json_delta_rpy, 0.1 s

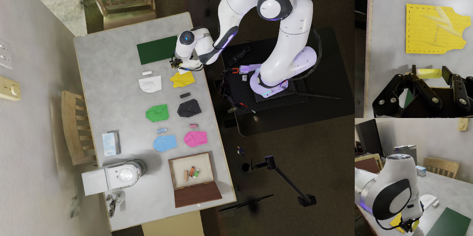R 450 -224 35, 9 2 -100, 98 18 9, 59. Camera 574 223 1414, -2 -10 -99, -97 23 0

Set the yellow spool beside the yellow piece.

{"arm": {"position": {"x": 0.2, "y": 0.3, "z": -1.0}, "grip": 0.21}}
